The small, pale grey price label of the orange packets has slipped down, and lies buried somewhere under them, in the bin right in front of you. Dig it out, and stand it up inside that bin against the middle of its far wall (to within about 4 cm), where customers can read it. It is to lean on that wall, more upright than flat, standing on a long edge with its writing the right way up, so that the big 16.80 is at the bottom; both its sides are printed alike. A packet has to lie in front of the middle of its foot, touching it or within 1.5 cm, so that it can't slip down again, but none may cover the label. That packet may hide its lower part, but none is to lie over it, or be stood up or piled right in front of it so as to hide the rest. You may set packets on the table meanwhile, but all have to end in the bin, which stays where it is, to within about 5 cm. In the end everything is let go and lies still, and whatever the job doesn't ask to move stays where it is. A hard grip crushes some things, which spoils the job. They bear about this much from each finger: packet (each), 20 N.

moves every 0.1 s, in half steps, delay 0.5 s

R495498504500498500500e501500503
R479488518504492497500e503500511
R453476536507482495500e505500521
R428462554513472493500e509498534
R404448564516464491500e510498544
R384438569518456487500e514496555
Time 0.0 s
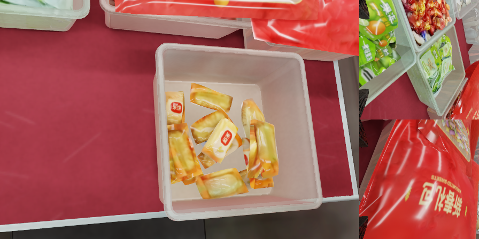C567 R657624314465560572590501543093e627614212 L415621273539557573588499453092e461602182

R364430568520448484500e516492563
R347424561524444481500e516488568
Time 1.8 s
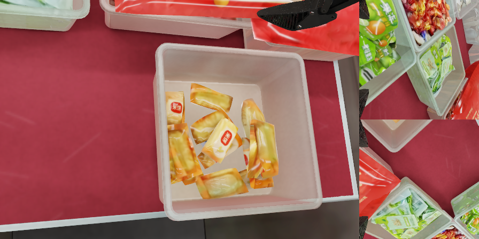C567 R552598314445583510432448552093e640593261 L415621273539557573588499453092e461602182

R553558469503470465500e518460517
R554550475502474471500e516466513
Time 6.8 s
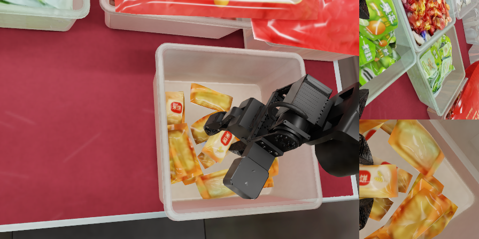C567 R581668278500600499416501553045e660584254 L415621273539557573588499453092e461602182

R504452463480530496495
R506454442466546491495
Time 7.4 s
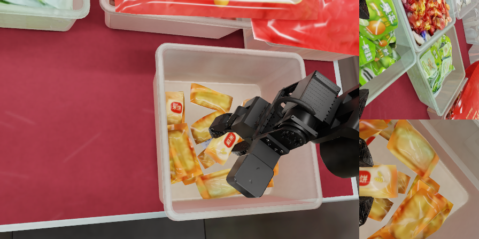C567 R582664275501600494420504560039e660584254 L415621273539557573588499453092e461602182

R502524476488512496500
R499520488495506497500e496492516
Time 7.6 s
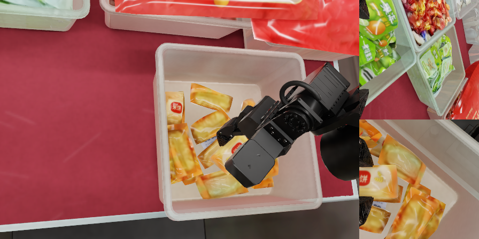C567 R582660268503598481432516572039e658585254 L415621273539557573588499453092e461602182

R500510496e497486519
R504504497
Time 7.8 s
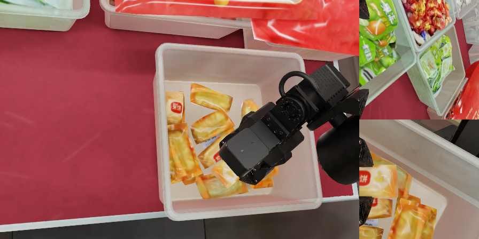C567 R583660262502595469445527579039e657585256 L415621273539557573588499453092e461602182

R503502495
R502502496
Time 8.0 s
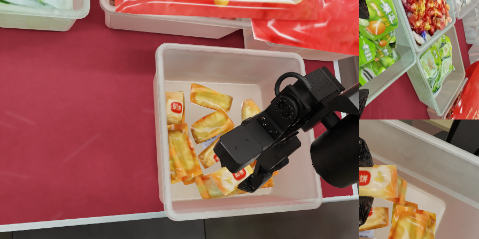C567 R583662258502593464450533580039e656586256 L415621273539557573588499453092e461602182

R502502496
R502502496
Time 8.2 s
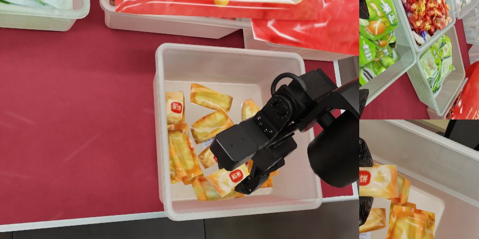C567 R583663258502593463452534581039e655586257 L415621273539557573588499453092e461602182

hold
hold
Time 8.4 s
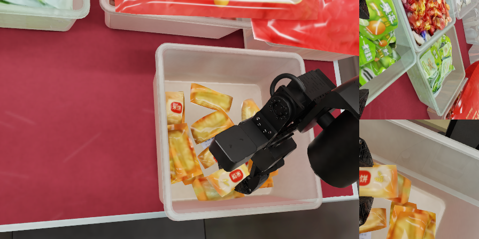C567 R583663258502593463452534581039e655585258 L415621273539557573588499453092e461602182

hold
R501502498500500500515
R501502498500500500515
R501500498500500500511
Re501486514
R499480506e501476523
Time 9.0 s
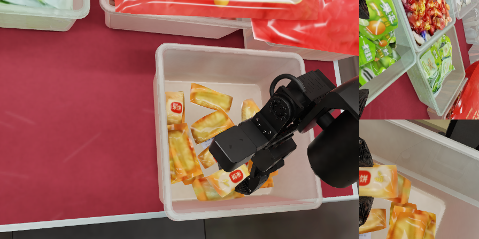C567 R583663258502593463452534581039e655585258 L415621273539557573588499453092e461602182

R500458516
R496458532511500501500
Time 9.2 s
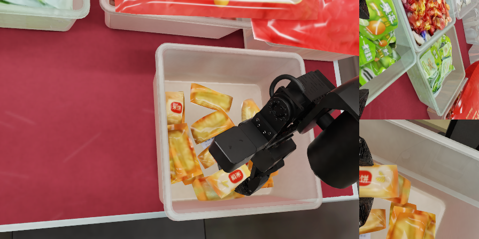C567 R583664257502593463452534581044e655585257 L415621273539557573588499453092e461602182

R494466545521500502500
R492484562535498503500
